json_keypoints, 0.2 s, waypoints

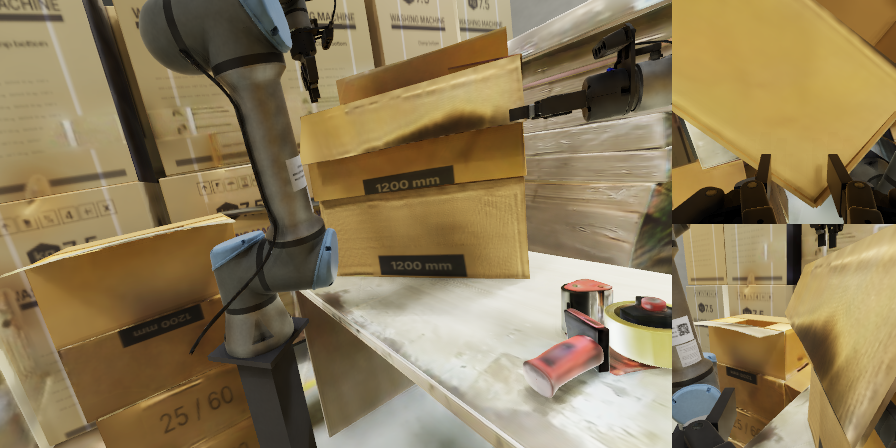R 213 -56 380, 15 99 -1, 99 -15 0, 87. L 382 407 554, 4 -6 -100, -83 -56 0, 40. Camera -464 44 353, 90 39 -20, 36 -91 -18
{"right": {"points": [195.3, -174.9, 380.8, 159.8, -48.4, 380.0, 265.8, -64.0, 380.1]}, "left": {"points": [376.7, 413.4, 673.8, 356.7, 390.0, 554.0, 406.5, 423.3, 554.1]}}

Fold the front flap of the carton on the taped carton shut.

{"right": {"points": [162.4, -173.4, 411.2, 119.0, -49.3, 411.6, 225.7, -58.2, 411.1]}, "left": {"points": [373.5, 492.4, 671.8, 364.9, 461.6, 552.4, 405.1, 505.9, 553.0]}}
